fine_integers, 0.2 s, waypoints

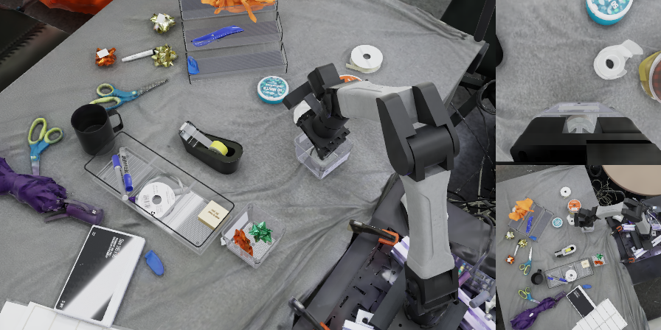R 347 -214 32, 29 -7 -95, -23 -97 0, 10. Camera 55 479 1151, 32 -43 -85, -80 -59 0
34711,-21395,3202,30465,-3534,4699,1043

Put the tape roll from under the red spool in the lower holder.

35029,-21696,3081,30382,-3535,5104,1800
